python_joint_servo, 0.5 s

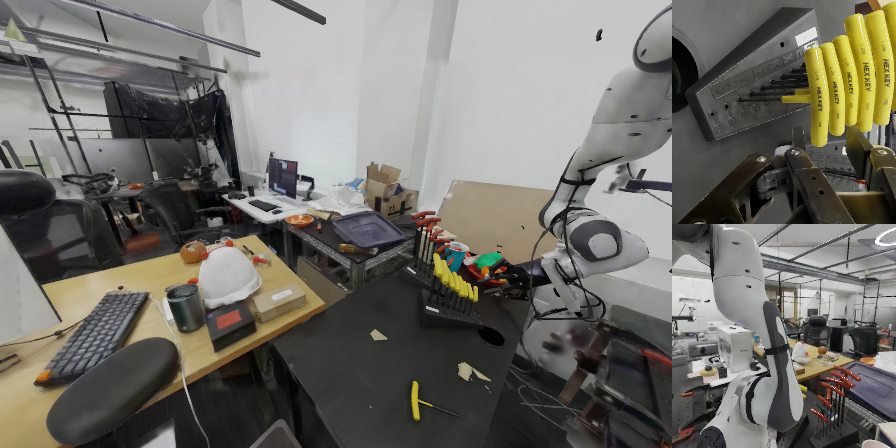R joints -34 46 -11 -129 106 120 -71, 428 -217 129, 71 39 -58, 61 7 79, 31. Camera 323 526 565, 70 -62 -36, -66 -75 1
arm.servo_j([-0.599, 0.810, -0.188, -2.255, 1.853, 2.090, -1.231])
arm.gripper.move(0.031)

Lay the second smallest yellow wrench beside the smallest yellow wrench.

arm.servo_j([-0.593, 0.862, -0.161, -2.206, 1.890, 2.090, -1.240])
